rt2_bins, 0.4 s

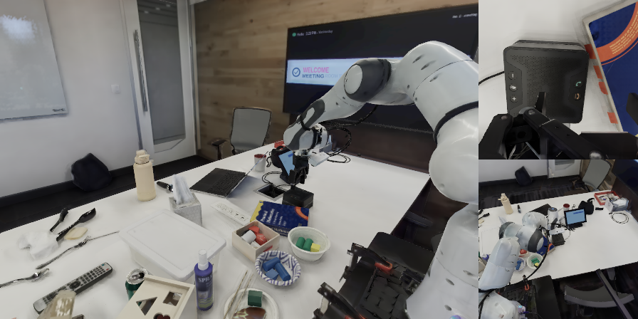R 574 -428 131, 0 1 -100, -2 100 1, 87. Camera 89 532 647, 63 -70 -35, -74 -68 2

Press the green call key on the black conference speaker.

0 128 128 117 128 128 124 129
